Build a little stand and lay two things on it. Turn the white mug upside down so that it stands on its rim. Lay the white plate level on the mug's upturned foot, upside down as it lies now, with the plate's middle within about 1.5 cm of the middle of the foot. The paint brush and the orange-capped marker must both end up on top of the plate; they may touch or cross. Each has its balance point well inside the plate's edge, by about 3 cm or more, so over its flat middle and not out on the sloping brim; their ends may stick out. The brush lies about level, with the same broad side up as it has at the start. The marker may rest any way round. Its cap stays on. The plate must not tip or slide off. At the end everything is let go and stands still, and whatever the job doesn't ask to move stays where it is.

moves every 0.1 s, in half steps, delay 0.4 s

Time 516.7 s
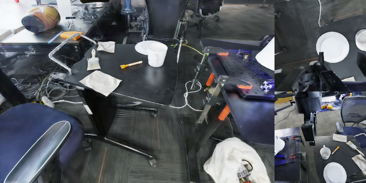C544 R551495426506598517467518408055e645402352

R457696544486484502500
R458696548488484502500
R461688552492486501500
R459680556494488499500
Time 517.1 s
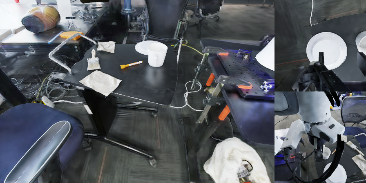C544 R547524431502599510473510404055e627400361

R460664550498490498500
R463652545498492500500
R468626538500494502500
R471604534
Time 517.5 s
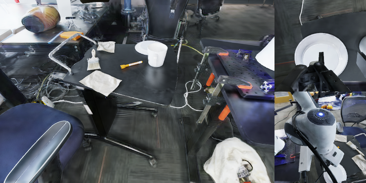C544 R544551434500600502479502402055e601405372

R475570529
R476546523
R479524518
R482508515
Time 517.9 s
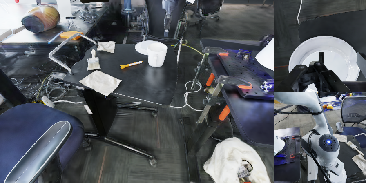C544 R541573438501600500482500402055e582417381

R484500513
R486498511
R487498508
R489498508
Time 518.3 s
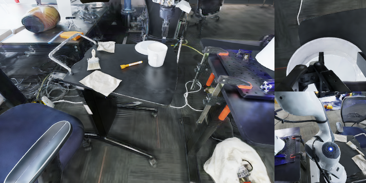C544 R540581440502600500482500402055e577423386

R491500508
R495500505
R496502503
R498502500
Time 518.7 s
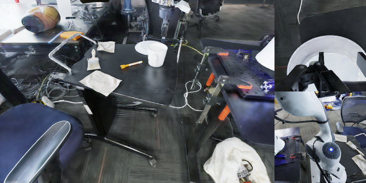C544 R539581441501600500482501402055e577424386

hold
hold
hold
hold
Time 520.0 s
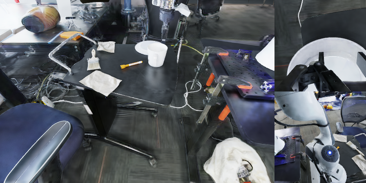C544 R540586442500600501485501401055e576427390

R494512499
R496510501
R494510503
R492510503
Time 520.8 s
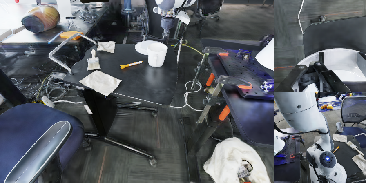C544 R542593444500600501487501401055e574432395

R455512500
R449516499
R445516498
R445514498497504494500
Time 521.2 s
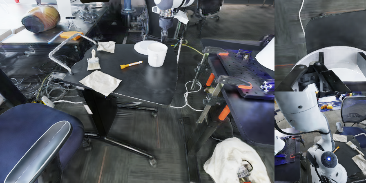C544 R539593445499600502487502401056e573433395

R447518499497504492500
R454520502499504492500
R468524502499502492500
R476522500499502492500
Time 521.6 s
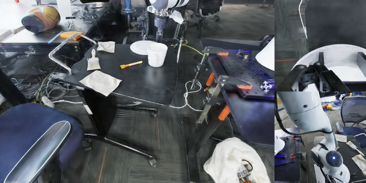C544 R532593446497600501489501401056e572435395

R482518499499502492500
R484516499498502490500
R487512498498502490500
R487512498498502490500
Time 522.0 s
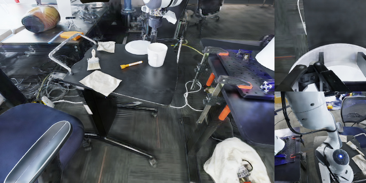C544 R524593446496600501488501401056e569437393

R487514498500502490500
R489516498500502490500
R491516497501502492500
R495516497501502492500
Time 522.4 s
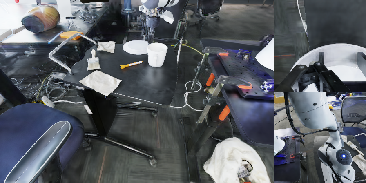C544 R521593447496600501488500401056e568438393

R499516496499502492500
R503514495498502490500
R505512495498502490500
R505512495498502490500
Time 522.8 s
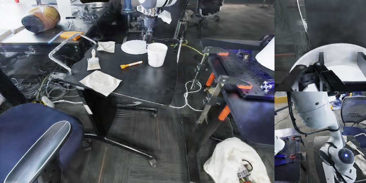C544 R518593447496600501488501401056e567439392

R500500500500500500500
hold
hold
hold
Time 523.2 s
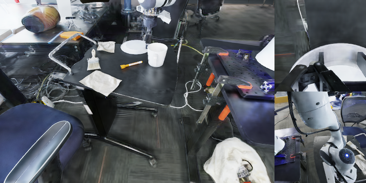C544 R518593447496600501488500401056e567439393

hold
hold
hold
hold
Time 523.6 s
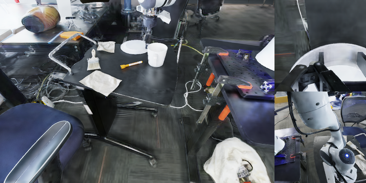C544 R517593448496600501487500401056e567439393

R502492500
R502482498
R502462489500508498500
R505440481500516498500
R506414456499536496490
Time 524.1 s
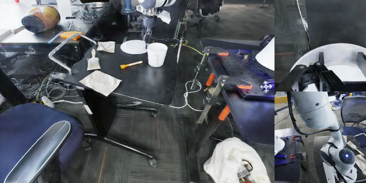C544 R517593448496600501488500401056e567439393

R514396432497550494490
R523388400497568492493
R529386381495582493500
R535392368495592493500
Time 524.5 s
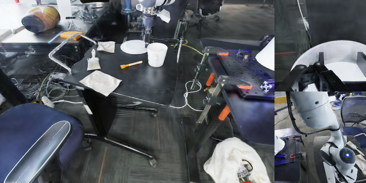C544 R516591448495600502484501401054e568437392

R538398363495596495500
R538410363493598497500
R539420365493600497500
R539434367494602499500
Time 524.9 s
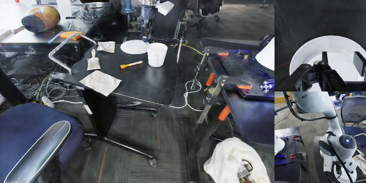C544 R516578438498600503455502411046e570428381

R539444369494602499500
R539454369494600499500
R538460371494598501500
R536464384494588501500
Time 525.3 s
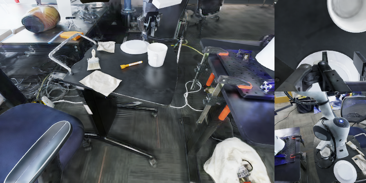C544 R518568421500600504419502441046e575418366

R535468398494578501500
R529472424496560501500
R527476444496546501500
R522480466496528501500
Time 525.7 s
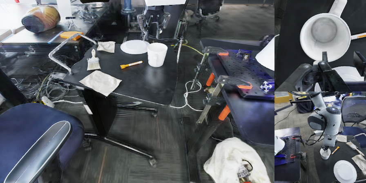C544 R520563404501600503401502485046e581412357

R519482480496518501500
R518484487496510501500
R516486489496508501500
R516488485496506501500
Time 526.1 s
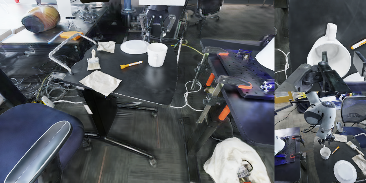C544 R522561393502600502401502513046e586409353

R514488485496506501500
R512488486
R508490488
R505494493
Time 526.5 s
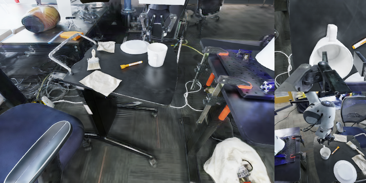C544 R522561393502600502401501517046e587409353

R504498497
hold
hold
hold
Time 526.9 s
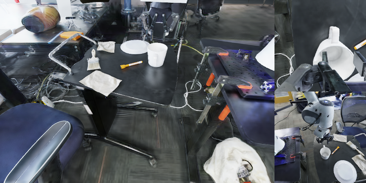C544 R524559391501600500402501519046e589408353

hold
R496502503
R496502503
R496502503
R496502503
R496502503
R496502503
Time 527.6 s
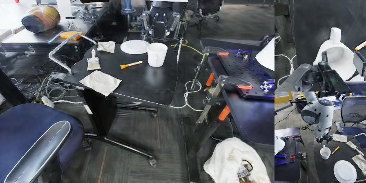C544 R524559391501600500402501519046e590407353

R496502503
R496502503
R496502503
R498502502
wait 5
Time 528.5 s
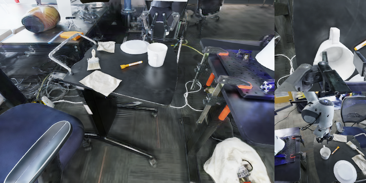C544 R524559391501600500402501519046e590407353

hold
R499506496
R499514492
R495532485
R494548477
R490568477
R489582484
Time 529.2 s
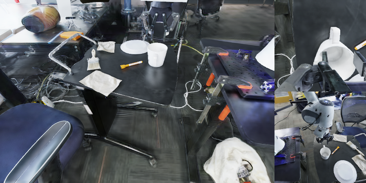C544 R524559391502600500402502519046e589408353

R491586494505500503500
R492586503
R494576509
R492564514
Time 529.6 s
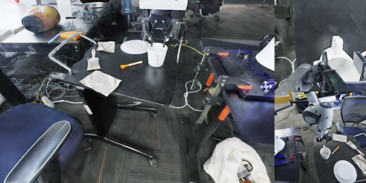C544 R524565386503600499402503520046e584410351

R492546514
R492532514501498506500
R492516512501498506500
R494508511501498506500
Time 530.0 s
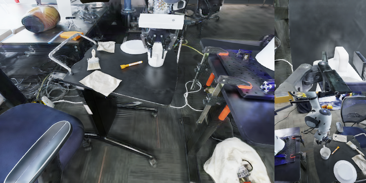C544 R524576384503600500402503520046e575417350

R496502509501498506500
R496500509501498506500
R497500509
R497500509
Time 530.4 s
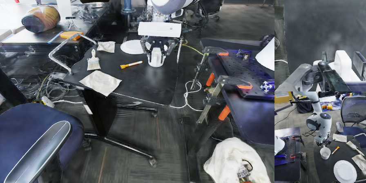C544 R523581385504600500402503520046e570421351

R499500508
R503500506
R504500501
hold
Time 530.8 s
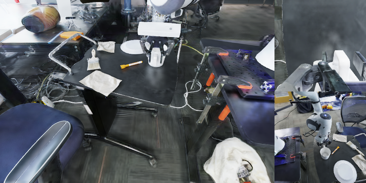C544 R523581385502600500402502520046e570421351

R504500497
R504500499
R504500499
R504500499
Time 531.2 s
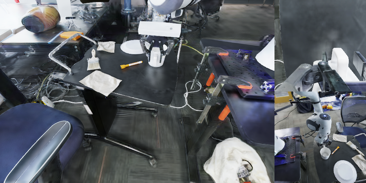C544 R522581386501600500402501520046e570421352

hold
hold
hold
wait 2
R500498500500500500460
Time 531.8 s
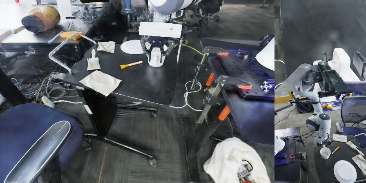C544 R523582386501600500402501519046e570421352

R500498500500500500460
R500498500500500500460
R500498500500500500469
R500498500500500500478
R500498500500500500484
R500498500500500500484
